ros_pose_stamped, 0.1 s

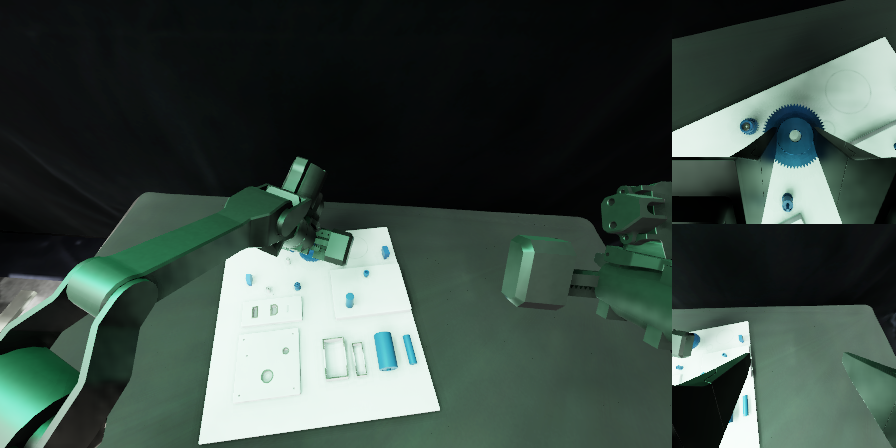R 347 -250 284, 76 1 -65, -1 -100 -2, 86. L 492 75 65, 45 -10 -89, -23 -97 0, 29. Camera 151 -14 558, 63 6 -78, 9 -100 -1
right_pose: {position: {x: 0.3468, y: -0.2495, z: 0.2836}, orientation: {x: -0.910, y: 0.006, z: -0.415, w: 0.006}}
right_gripper: {position: 0.0858}
left_pose: {position: {x: 0.4916, y: 0.0751, z: 0.0654}, orientation: {x: 0.965, y: -0.112, z: 0.237, w: 0.025}}
left_gripper: {position: 0.0288}

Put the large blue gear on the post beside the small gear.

right_pose: {position: {x: 0.3468, y: -0.2495, z: 0.2837}, orientation: {x: -0.910, y: 0.006, z: -0.416, w: 0.006}}
left_pose: {position: {x: 0.4745, y: 0.1190, z: 0.0609}, orientation: {x: 0.964, y: -0.114, z: 0.237, w: 0.025}}
left_gripper: {position: 0.0212}
